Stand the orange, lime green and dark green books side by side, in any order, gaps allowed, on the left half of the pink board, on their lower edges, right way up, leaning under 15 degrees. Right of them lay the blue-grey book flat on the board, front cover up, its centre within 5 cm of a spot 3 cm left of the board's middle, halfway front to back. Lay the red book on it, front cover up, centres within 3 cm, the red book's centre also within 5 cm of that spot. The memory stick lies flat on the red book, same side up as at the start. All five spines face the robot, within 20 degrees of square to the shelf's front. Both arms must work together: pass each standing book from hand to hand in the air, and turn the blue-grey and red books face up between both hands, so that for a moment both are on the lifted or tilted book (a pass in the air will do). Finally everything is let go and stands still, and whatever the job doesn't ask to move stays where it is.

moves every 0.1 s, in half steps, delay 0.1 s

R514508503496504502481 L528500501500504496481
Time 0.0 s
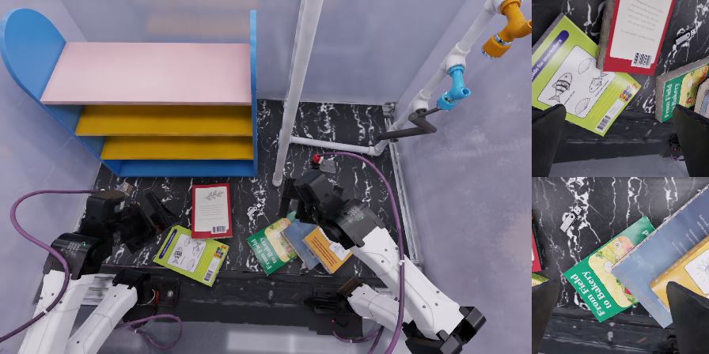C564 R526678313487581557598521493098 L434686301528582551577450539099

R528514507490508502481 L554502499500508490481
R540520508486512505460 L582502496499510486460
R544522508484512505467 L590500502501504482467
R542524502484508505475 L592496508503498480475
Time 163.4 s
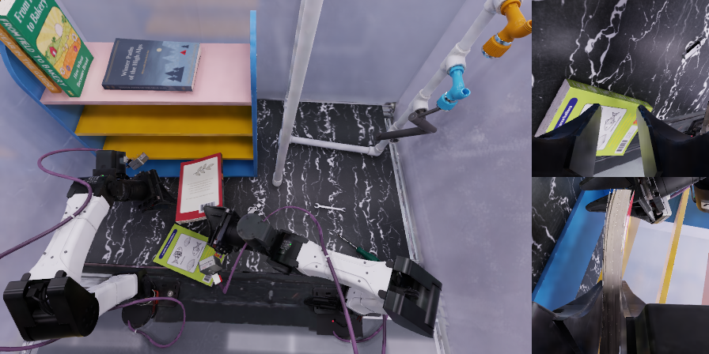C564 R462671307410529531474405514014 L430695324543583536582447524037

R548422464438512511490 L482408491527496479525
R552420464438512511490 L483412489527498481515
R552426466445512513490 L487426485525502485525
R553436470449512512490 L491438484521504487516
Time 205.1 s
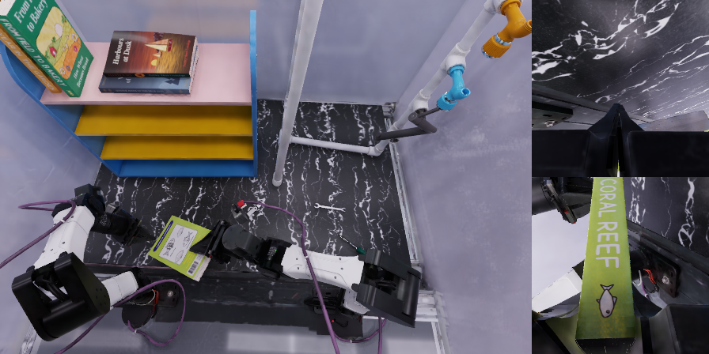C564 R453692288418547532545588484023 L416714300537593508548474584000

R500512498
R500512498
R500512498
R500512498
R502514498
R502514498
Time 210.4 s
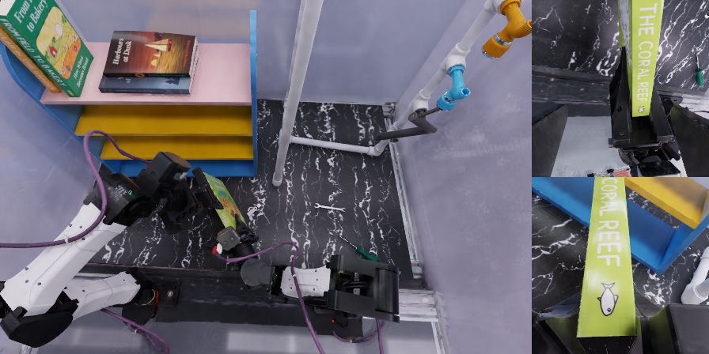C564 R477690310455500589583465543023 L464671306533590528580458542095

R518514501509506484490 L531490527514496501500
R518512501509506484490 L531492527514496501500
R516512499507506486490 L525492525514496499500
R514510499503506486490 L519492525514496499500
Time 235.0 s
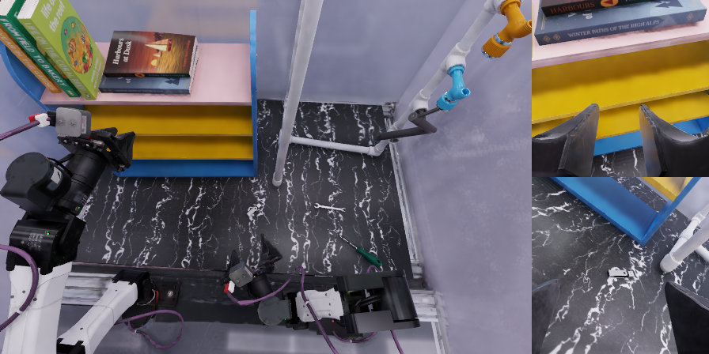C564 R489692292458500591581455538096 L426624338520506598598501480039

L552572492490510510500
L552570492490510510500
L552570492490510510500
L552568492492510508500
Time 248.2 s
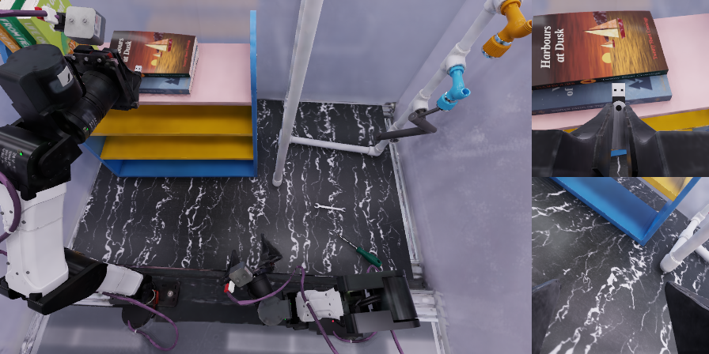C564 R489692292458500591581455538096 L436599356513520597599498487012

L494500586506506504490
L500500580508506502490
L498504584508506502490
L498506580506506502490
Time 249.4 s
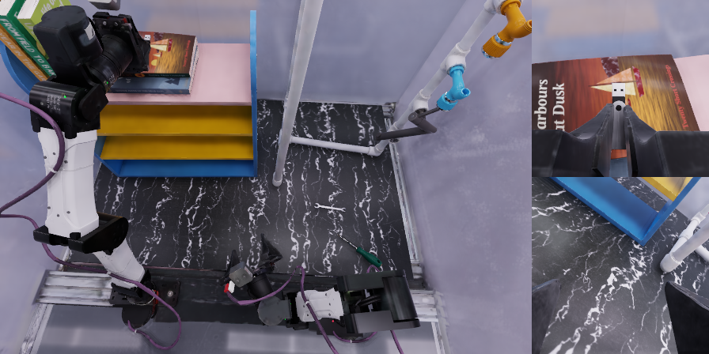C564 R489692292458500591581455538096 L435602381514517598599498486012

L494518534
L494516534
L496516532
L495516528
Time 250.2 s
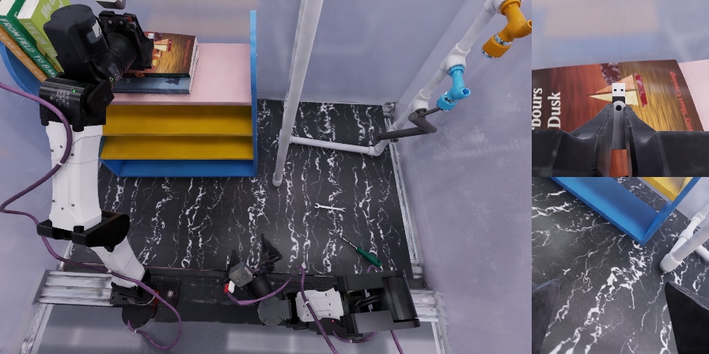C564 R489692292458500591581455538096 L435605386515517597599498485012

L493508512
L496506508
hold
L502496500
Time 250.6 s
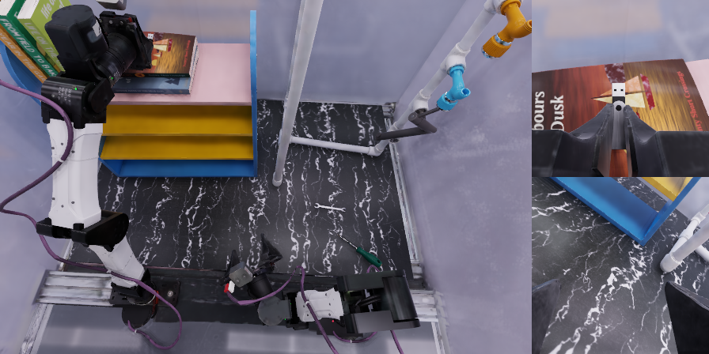C564 R489692292458500591581455538096 L434606387515517597599500484012

hold
hold
hold
hold
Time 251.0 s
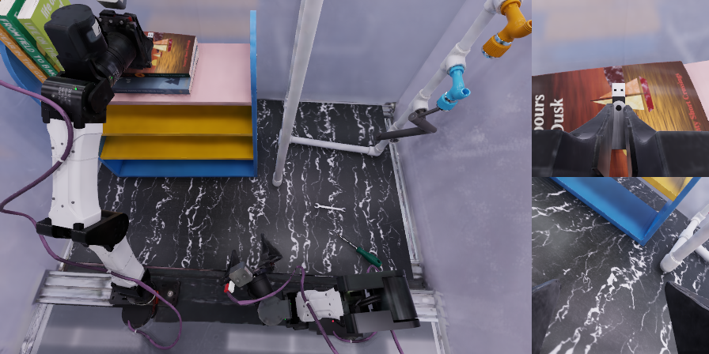C564 R489692292458500591581455538096 L435606388516516597599500484012

L500506500
L500512502
L500512500
L498496492
L495494486
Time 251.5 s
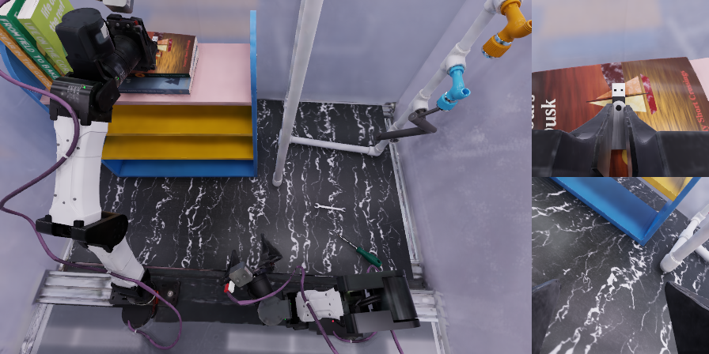C564 R489692292458500591581455538096 L435610390516518597599500484012

L495496486
L495502488
L495508488
L495510488
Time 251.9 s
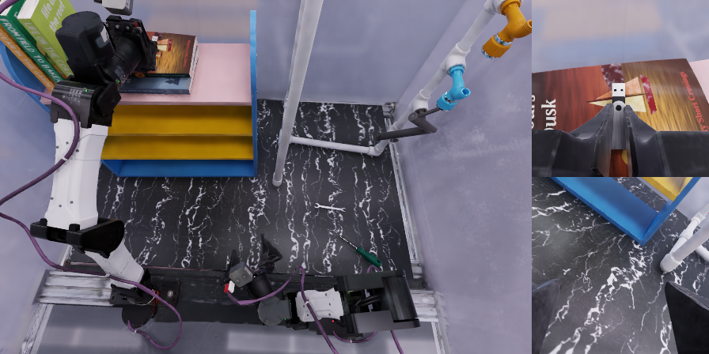C564 R489692292458500591581455538096 L435609390516516597599500484012

L496518490
L496524490
L500500500500500500490
L500500500500500500490
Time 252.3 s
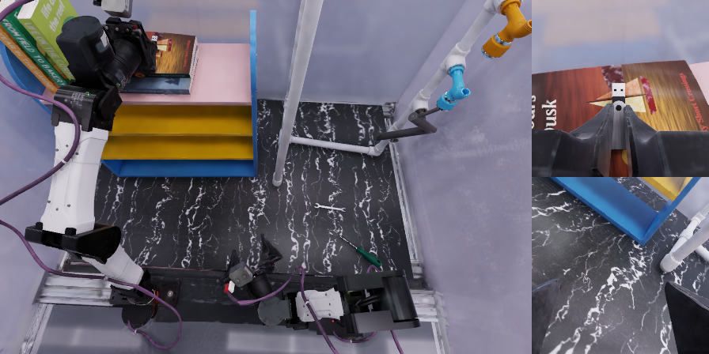C564 R489692292458500591581455538096 L435609390516512598599500484012

hold
hold
hold
L500502500492500500520
L500502498488500503520
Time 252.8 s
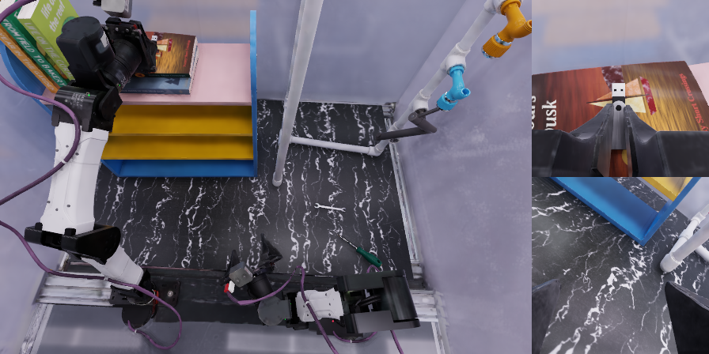C564 R489692292458500591581455538096 L435609390516512598599500484012

L500492490488500503524
L499490478488500503508
L500482450490500500509
L503474428492500500505
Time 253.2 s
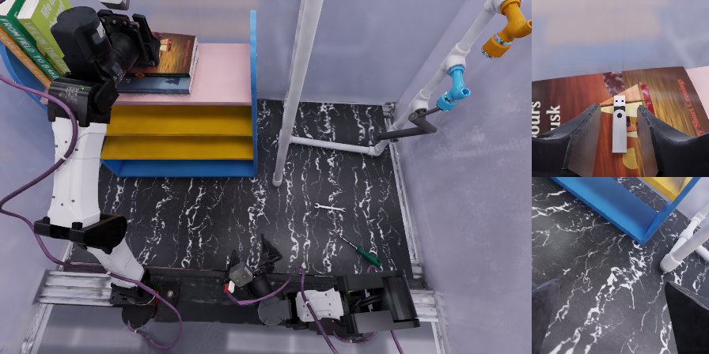C564 R489692292458500591581455538096 L435606389516514598599500484036

L504478424492500500500
L504468404
L505450390
L503446384
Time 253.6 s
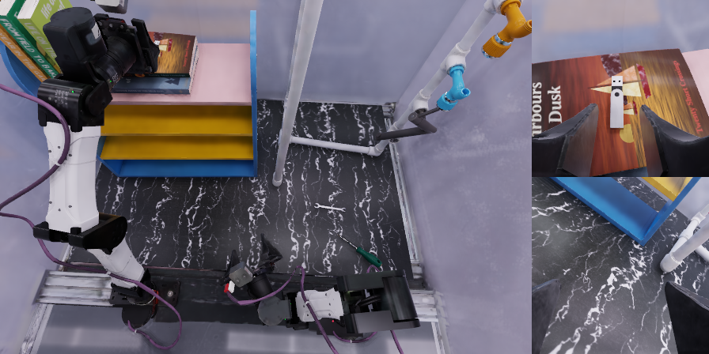C564 R489692292458500591581455538096 L435606383516520597599500483040

L499456400
L498478424
L501498446496496500500
L504514460492496500500
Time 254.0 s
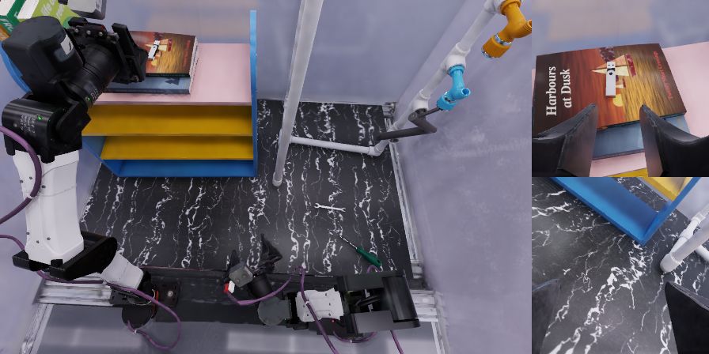C564 R489692292458500591581455538096 L435597369517514598598500483040

L504512462492496500500
L500502460496496498500
L498494458
L498492458
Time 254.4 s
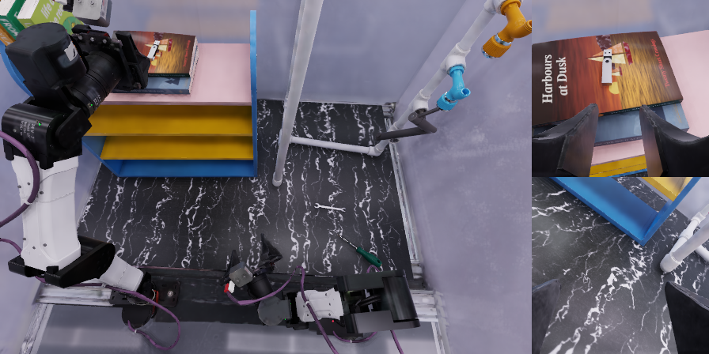C564 R489692292458500591581455538096 L436599366517517597599501483040

L500492460
L500496462
L501500472
L501502476
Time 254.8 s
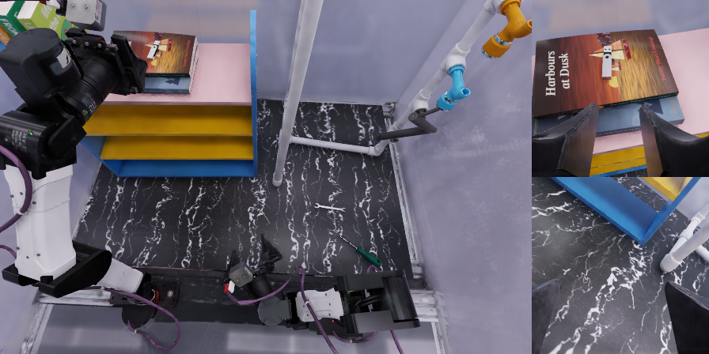C564 R489692292458500591581455538096 L435598362516516597599501483040

L501502482
L501500482
L501500484
L501500482
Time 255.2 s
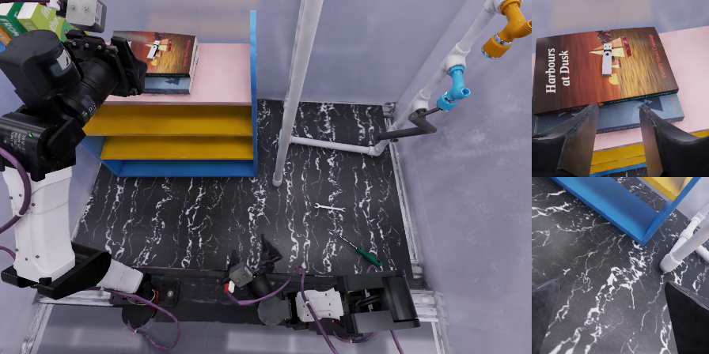C564 R489692292458500591581455538096 L435598362516517597599501483040

L501498484
L499498488
L498498494
hold
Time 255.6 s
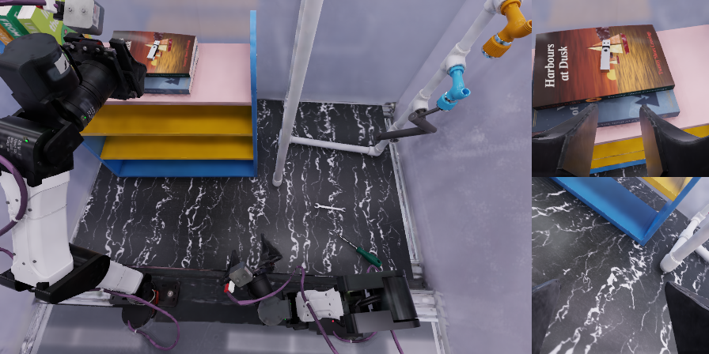C564 R489692292458500591581455538096 L436597360516517597599500484040

L500506504
L502504504
L502504504
L502502504
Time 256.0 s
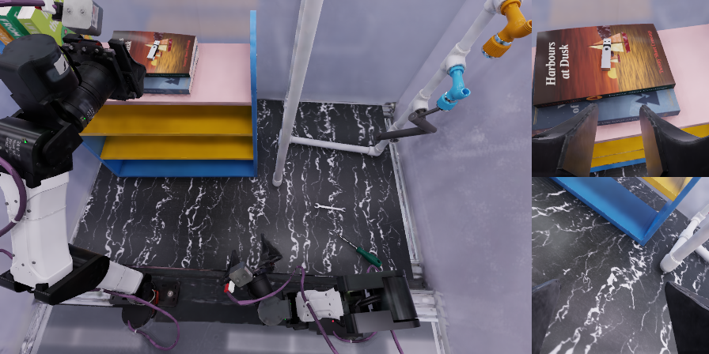C564 R489692292458500591581455538096 L435598359515517597599500485040

L502502504
hold
hold
hold
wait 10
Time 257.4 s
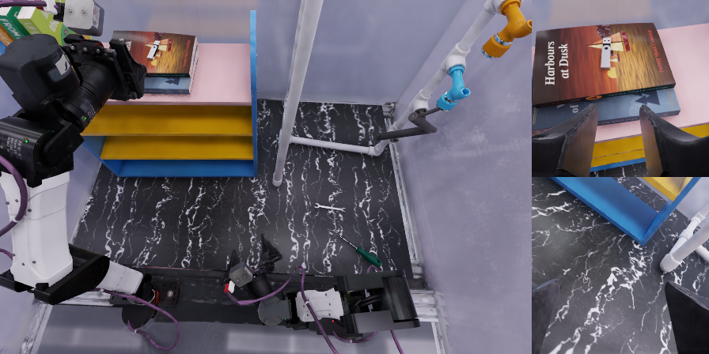C564 R489692292458500591581455538096 L435598360515517597599500485040

hold
hold
hold
hold
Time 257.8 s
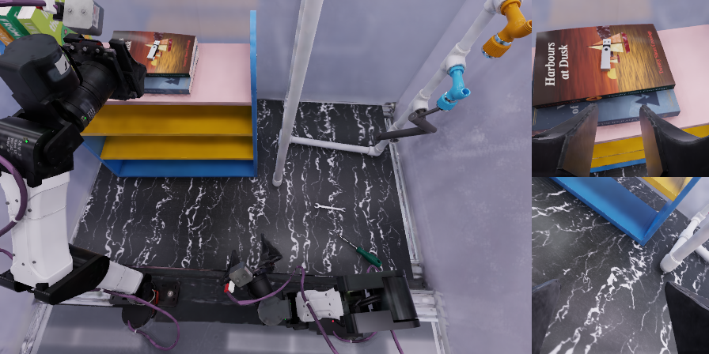C564 R489692292458500591581455538096 L435598360515517597599500485040

done
